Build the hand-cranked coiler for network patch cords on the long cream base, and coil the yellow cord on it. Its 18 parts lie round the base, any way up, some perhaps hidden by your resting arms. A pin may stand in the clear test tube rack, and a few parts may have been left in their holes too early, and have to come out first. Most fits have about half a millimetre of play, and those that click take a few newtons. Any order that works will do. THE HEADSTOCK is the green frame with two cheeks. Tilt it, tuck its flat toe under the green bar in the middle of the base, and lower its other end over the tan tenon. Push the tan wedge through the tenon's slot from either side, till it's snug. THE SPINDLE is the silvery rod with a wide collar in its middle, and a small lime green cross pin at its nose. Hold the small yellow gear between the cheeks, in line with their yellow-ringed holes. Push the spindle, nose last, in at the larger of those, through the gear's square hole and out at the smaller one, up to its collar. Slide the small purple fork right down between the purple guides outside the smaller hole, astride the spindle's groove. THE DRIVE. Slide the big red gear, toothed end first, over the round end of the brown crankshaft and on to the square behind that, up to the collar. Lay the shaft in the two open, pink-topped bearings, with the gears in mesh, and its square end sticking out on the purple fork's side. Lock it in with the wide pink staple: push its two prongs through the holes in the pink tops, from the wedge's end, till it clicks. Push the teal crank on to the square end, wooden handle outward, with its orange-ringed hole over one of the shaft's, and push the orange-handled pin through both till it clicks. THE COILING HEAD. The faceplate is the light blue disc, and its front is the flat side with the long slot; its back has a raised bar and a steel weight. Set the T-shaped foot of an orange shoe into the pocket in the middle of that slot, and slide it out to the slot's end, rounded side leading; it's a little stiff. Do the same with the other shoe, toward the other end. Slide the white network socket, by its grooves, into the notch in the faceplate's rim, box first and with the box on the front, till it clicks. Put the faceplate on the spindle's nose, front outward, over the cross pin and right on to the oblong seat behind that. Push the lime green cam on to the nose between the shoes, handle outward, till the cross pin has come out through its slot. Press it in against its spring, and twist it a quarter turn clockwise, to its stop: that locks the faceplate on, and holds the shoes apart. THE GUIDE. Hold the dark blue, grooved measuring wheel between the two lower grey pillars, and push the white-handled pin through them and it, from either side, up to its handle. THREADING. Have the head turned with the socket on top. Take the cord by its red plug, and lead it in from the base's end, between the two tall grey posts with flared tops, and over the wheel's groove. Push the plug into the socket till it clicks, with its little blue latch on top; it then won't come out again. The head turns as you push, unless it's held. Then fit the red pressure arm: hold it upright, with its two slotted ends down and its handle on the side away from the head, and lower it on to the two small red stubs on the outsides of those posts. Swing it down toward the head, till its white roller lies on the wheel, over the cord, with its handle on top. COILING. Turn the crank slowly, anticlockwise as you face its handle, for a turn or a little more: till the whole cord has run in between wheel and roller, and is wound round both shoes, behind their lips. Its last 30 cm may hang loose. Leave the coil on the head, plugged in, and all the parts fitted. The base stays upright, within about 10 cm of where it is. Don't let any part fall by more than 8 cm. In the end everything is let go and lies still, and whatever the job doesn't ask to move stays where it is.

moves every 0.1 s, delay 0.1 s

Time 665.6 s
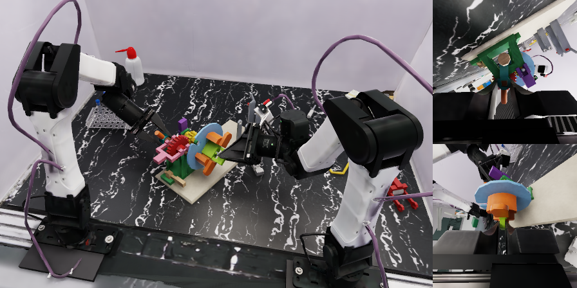C544 R501651403410519539537581545012 L463655416574564480559452565028

R500500500498502500490 L501501499495499500490
R500500500498502500490 L501501499496499500490
R500500500498502500490 L501501499497499500490
R500500500498502500490
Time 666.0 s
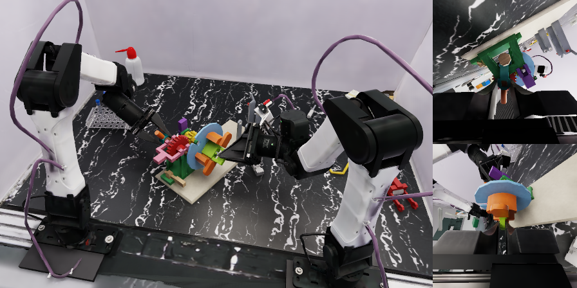C544 R501651403410519539537581545012 L463655416574564479559454566028

R500500500498502500490
R500500500498502500490
R500500500499501500490
R501499499500500501490 L500500500500500500490
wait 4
R500499500500500500522
R501499500500500500522
R501500500500500500520
